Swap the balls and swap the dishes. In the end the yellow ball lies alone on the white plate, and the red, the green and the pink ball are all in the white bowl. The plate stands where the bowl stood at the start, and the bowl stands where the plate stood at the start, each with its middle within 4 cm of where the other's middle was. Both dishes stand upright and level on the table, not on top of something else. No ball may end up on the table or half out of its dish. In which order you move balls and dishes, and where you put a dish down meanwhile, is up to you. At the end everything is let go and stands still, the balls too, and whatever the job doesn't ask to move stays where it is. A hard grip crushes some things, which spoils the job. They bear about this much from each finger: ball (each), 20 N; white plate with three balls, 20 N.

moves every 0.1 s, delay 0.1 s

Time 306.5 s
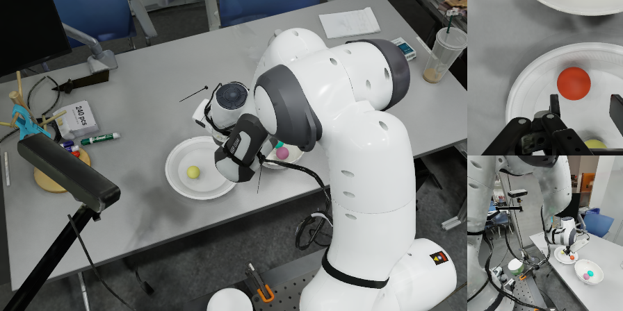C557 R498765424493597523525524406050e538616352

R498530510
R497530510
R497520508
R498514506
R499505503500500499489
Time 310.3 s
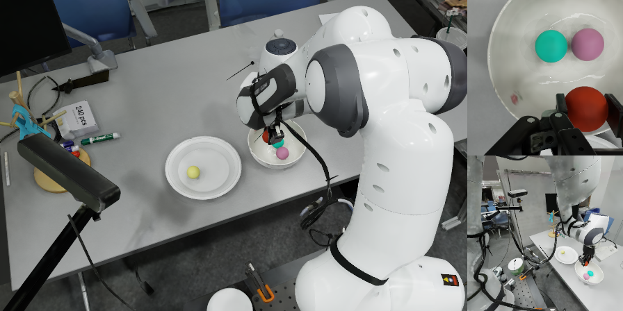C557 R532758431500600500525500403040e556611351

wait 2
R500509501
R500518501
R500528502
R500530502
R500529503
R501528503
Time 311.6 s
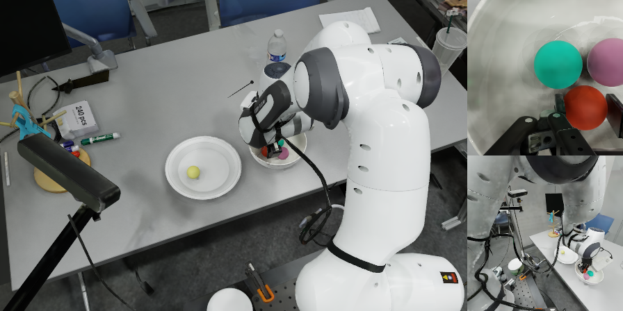C557 R532778432500600500525500403046e555623362

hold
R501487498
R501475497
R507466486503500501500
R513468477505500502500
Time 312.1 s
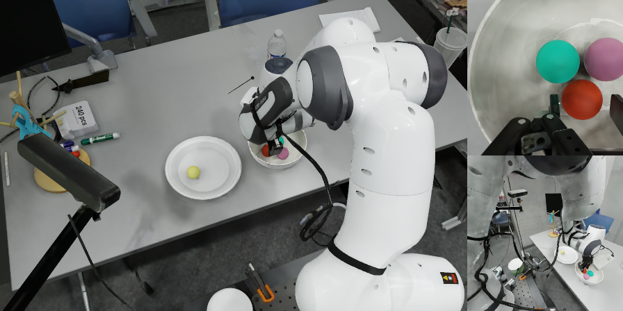C557 R533771432500600501525501403051e555619358

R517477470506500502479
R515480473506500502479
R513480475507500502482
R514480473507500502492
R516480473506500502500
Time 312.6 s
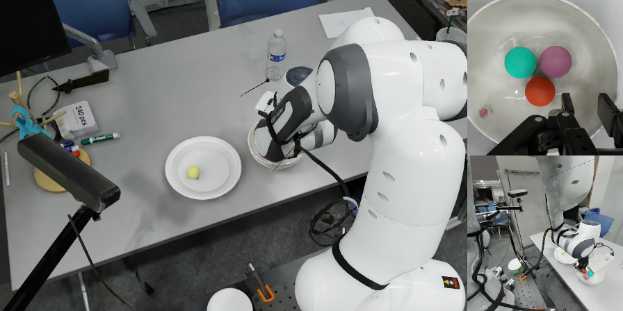C557 R540759419497599513524513404030e559606345

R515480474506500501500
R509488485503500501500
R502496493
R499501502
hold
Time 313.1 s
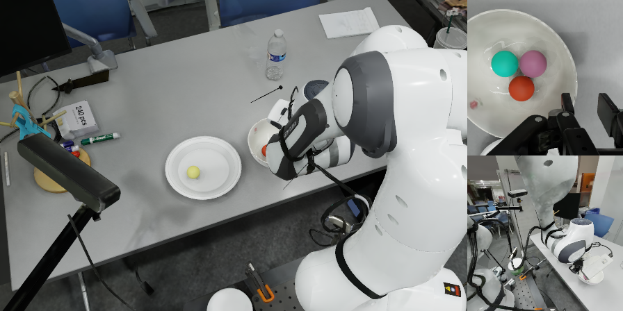C557 R545753411495598519524519405030e561599335

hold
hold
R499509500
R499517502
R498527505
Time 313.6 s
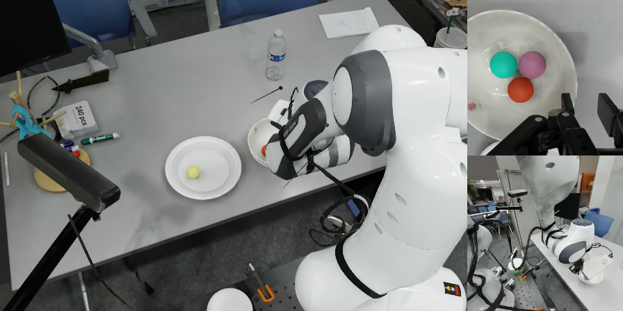C557 R545755411495598518524519405030e561601337

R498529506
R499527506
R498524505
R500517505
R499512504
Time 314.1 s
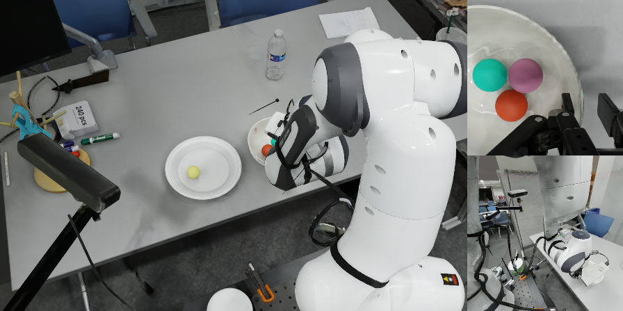C557 R544768413495598518524519405030e558609349

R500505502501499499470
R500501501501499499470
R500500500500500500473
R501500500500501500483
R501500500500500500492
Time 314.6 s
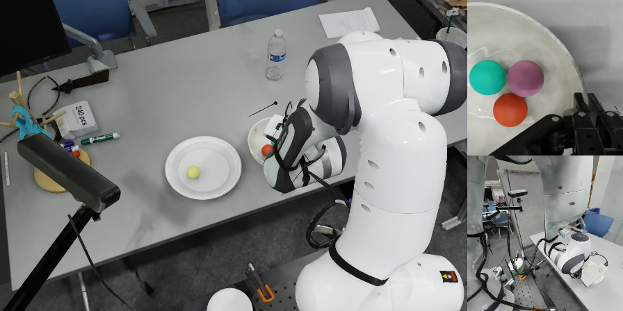C557 R544771413496598519524519405006e557611351

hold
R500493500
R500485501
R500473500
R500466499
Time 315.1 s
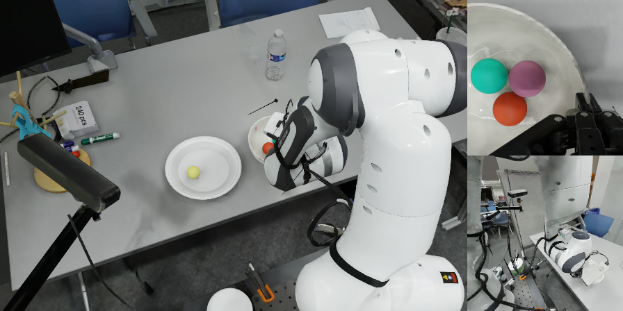C557 R544767414496598519524519405004e558609349

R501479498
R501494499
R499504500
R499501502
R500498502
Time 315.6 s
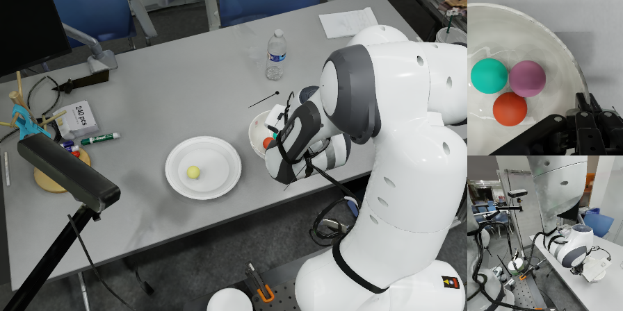C557 R544760413496598518524519405004e559604343

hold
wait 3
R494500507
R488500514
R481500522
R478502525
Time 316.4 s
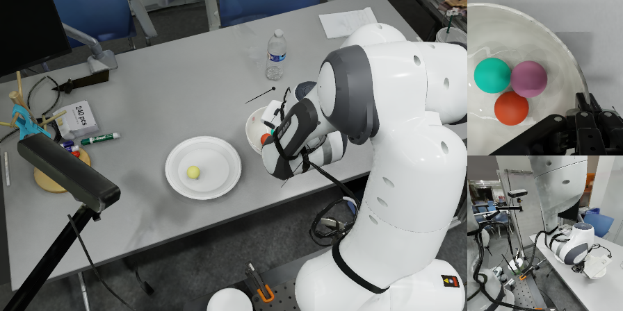C557 R541759417496598519525519405004e558605344

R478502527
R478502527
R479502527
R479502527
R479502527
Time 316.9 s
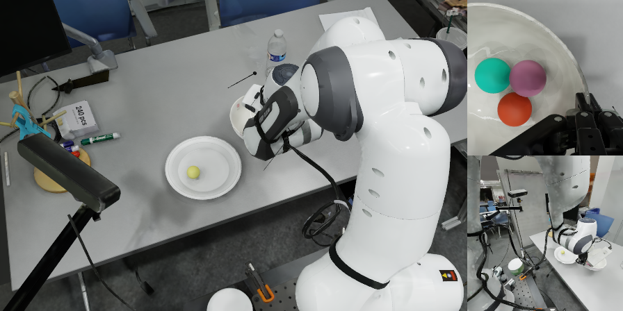C557 R529759430495598519525519405004e554610349

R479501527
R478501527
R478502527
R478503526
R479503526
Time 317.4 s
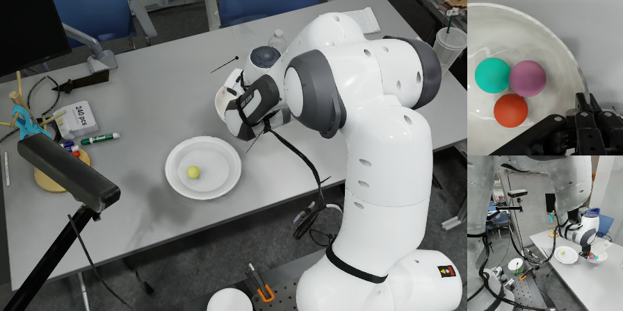C557 R518759444495598519525519405004e549616355

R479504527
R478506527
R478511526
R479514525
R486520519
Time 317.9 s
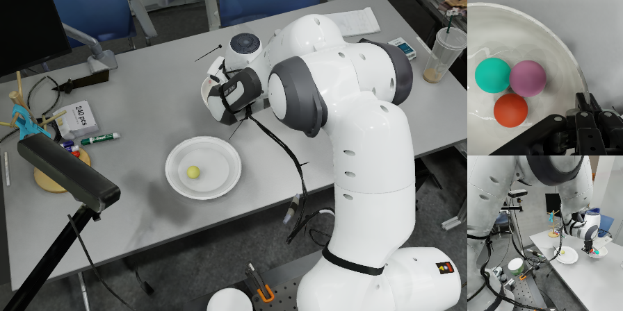C557 R507762457495598519525519405004e544624361

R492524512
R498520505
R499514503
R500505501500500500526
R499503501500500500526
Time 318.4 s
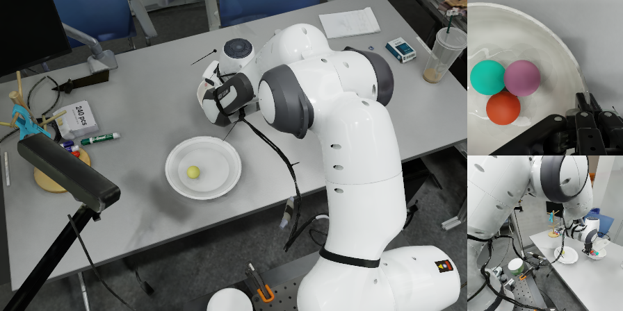C557 R504770461496598518525519405005e542633366

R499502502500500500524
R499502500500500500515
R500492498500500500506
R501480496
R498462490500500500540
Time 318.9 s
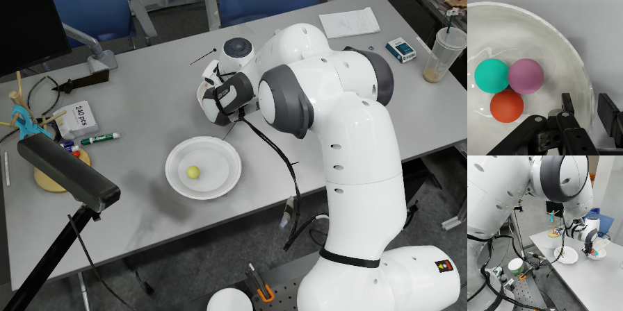C557 R504768461495598519525519405030e542632365

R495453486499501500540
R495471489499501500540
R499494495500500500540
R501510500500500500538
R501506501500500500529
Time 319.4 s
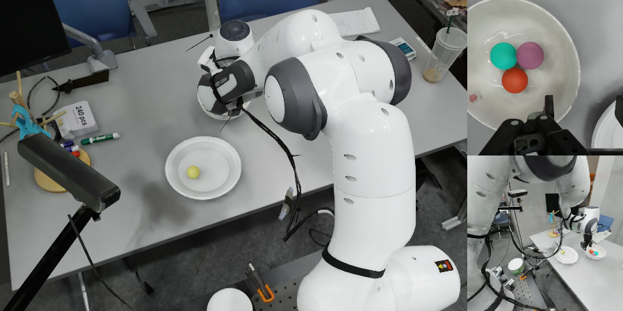C557 R502754457496598519524519405064e543621358

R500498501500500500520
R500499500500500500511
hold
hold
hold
